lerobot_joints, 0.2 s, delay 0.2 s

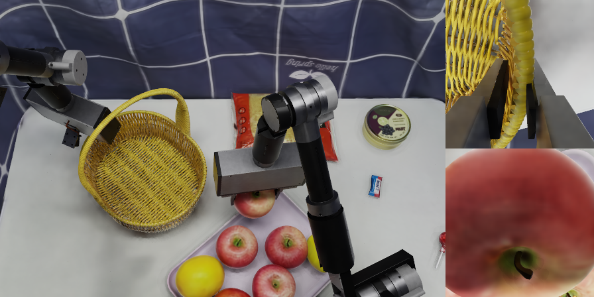R joints 135 -109 -107 -89 1 136 17, 406 -77 94, 1 4 -100, 15 -99 -3, 75. L joints 152 -115 87 81 -21 25 -161, 555 246 71, 17 -8 -98, 42 91 0, 9. Camera 74 -16 883, 48 0 -88, 0 -100 0
{"right_j1.pos": 135.5, "right_j2.pos": -108.8, "right_j3.pos": -106.5, "right_j4.pos": -88.7, "right_j5.pos": 1.2, "right_j6.pos": 135.7, "right_j7.pos": 17.0, "right_grip.pos": 92, "left_j1.pos": 151.5, "left_j2.pos": -115.2, "left_j3.pos": 86.6, "left_j4.pos": 81.3, "left_j5.pos": -21.1, "left_j6.pos": 25.4, "left_j7.pos": -161.4, "left_grip.pos": 11}

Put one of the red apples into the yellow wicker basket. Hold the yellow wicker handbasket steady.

{"right_j1.pos": 140.8, "right_j2.pos": -109.2, "right_j3.pos": -110.2, "right_j4.pos": -90.8, "right_j5.pos": 12.4, "right_j6.pos": 126.4, "right_j7.pos": 5.3, "right_grip.pos": 85, "left_j1.pos": 151.5, "left_j2.pos": -115.2, "left_j3.pos": 86.6, "left_j4.pos": 81.3, "left_j5.pos": -21.1, "left_j6.pos": 25.4, "left_j7.pos": -161.4, "left_grip.pos": 4}
